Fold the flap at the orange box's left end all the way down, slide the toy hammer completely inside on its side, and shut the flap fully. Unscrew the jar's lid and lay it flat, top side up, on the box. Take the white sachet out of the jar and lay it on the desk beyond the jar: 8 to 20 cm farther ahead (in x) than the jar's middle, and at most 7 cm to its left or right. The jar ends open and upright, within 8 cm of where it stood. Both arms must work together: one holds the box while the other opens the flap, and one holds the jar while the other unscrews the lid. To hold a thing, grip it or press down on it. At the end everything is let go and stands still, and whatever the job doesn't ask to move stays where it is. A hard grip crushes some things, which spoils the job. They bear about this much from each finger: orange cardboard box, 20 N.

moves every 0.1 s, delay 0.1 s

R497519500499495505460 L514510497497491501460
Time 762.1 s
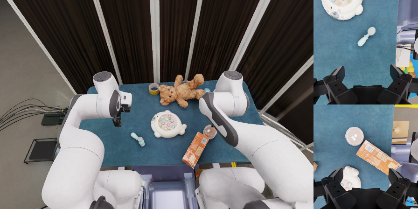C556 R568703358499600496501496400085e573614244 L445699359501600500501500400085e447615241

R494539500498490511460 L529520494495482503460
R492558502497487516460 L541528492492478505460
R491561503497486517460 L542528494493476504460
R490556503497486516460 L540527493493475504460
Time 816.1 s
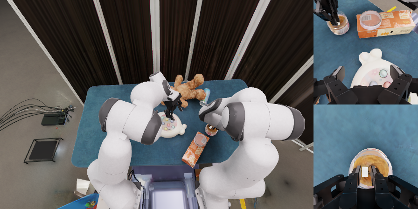C556 R588765378493599507568510427018e574613308 L529742387544582464436500423085e474623315

R500500500500500500484
R500500500500500500489
R500488500500500500489
R500475500500500500489
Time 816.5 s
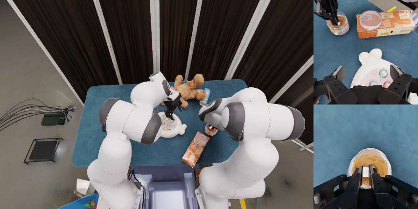C556 R588764379493599507568510427011e574612306 L529742387544582464436500423085e474623315

R500472499
R500480497
R500495498
hold
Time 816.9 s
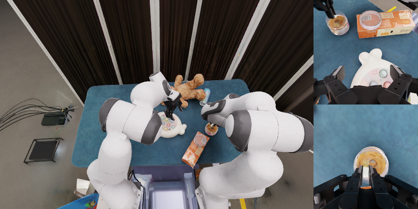C556 R588755379493599507568510427011e574610298 L529742387544582464436500423085e474623315

hold
hold
R499499521
R498498543
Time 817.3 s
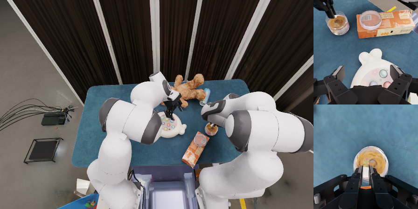C556 R588755379493599507568510427011e574610300 L529742387544582464436500423085e474623315

R496503560
R496509559
R498525539
R499539523
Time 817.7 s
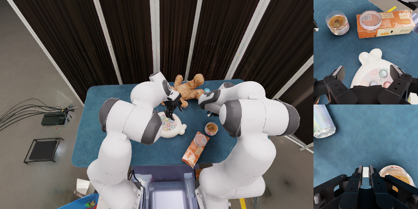C556 R586759403493600507568510427011e574617316 L529742387544582464436500423085e474623315

R500538508
R500526507
R499511504
R499509501
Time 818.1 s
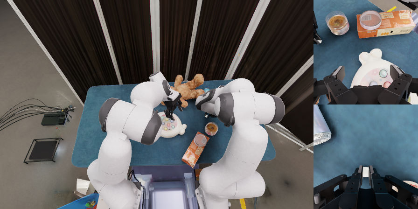C556 R586770405493600507568509427011e575623326 L529742387544582464436500423085e474623315

R500507500
R500503501
R500499502
hold
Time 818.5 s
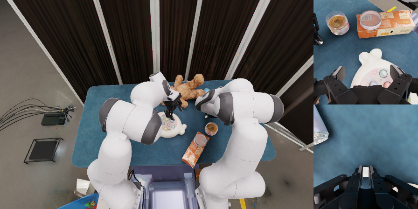C556 R586772405493600507568510427011e575624328 L529742387544582464436500423085e474623315

hold
R500500500500500500523
R500500500500500500523
R500500500500500500523
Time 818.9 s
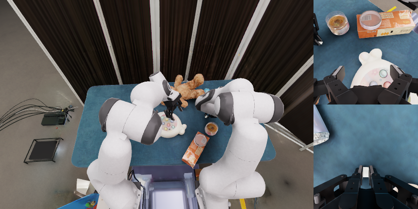C556 R586772405493600507568510427016e575624328 L529742387544582464436500423085e474623315

R500500500500500500513
hold
hold
hold
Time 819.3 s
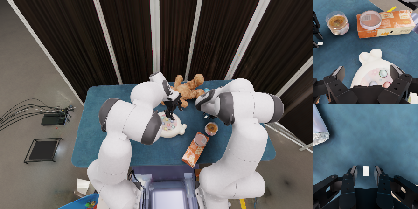C556 R586772405493600507568510427034e575623326 L529742387544582464436500423085e474623315

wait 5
R499479500
R499459500
R499444499500500500540
R500448497499500500540
R501467498499500499540
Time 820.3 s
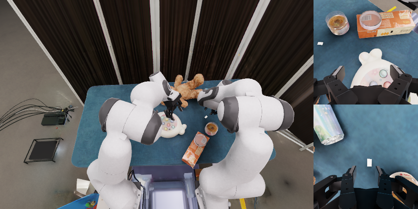C556 R585755406492599508568511427041e574617316 L529742387544582464436500423085e474623315

R501478499499500499539
R500492500500500500530
R500498499500500500521
R500501500500500500512
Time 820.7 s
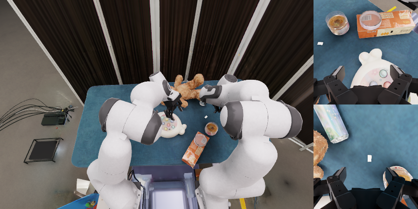C556 R586747405492599507568510427078e574614310 L529742387544582464436500423085e474623315

hold
hold
hold
hold
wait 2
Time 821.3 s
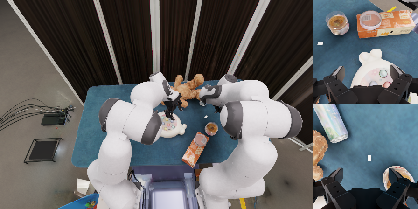C556 R586747405492599507568510427085e574614310 L529742387544582464436500423085e474623315

hold
hold
hold
hold
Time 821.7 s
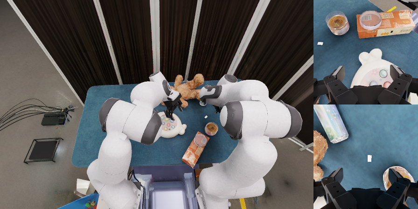C556 R586747405493599507568510427085e574614310 L529742387544582464436500423085e474623315

hold
hold
hold
